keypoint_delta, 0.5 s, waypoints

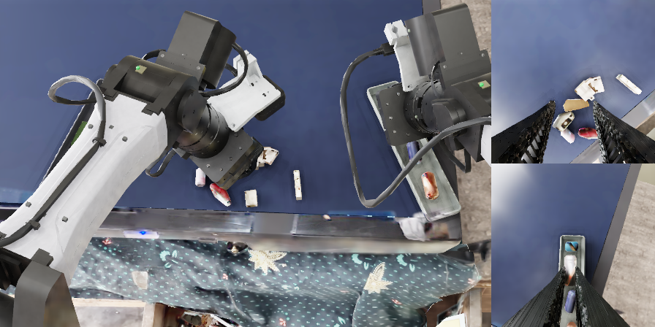R 155 788 526, -17 82 55, 96 1 28, 15. L -54 810 482, 29 92 26, 66 0 -75, 57. Camera 940, -4 87 50, 100 5 0

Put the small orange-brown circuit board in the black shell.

R499520506503500500494500498 L503513500500503491493504497
